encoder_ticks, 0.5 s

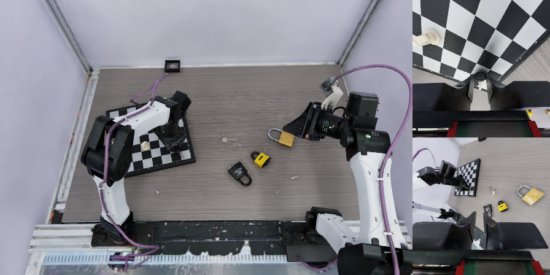R joints -9 56 59 -44 -46 11, 247 -212 270, 62 63 -46, 31 -74 -60, 19. L joints -28 109 75 -52 -14 -67, 312 155 42, 16 19 -97, 65 -76 -4, 26. Camera -172 12 953, 49 2 -87, 0 -100 -3
1951,2680,2717,1542,1528,2169,19,1733,3292,2904,1454,1888,1284,26

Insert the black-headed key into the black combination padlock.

1927,2675,2731,1507,1511,2144,19,1657,3261,3110,1428,2011,1758,0
